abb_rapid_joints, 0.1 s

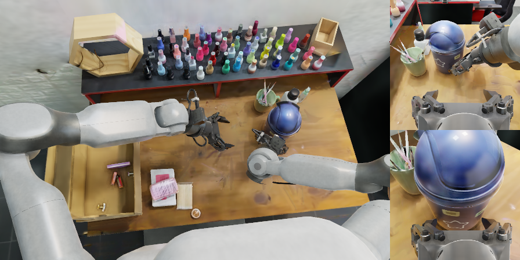R joints -7 29 -73 111 111 31 72, 424 -357 30, 50 -41 -77, -64 -77 0, 89. L joints 148 70 -88 -96 -77 15 12, 409 -160 180, 2 -71 -71, -100 -3 0, 89. Camera 121 -1 1070, 33 -4 -94, -11 -99 0
T_ROB_R: MoveAbsJ [-7.0,29.3,-73.4,110.7,111.2,31.5,72.2], vmax, fine, tool0;
T_ROB_R: g_MoveTo 88.6;
T_ROB_L: MoveAbsJ [148.1,69.5,-88.3,-95.7,-77.0,15.1,11.5], vmax, fine, tool0;
T_ROB_L: g_MoveTo 88.9;

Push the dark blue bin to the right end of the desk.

T_ROB_R: MoveAbsJ [-8.0,30.3,-70.4,108.3,113.2,32.7,74.3], vmax, fine, tool0;
T_ROB_R: g_MoveTo 89.4;
T_ROB_L: g_MoveTo 89.4;
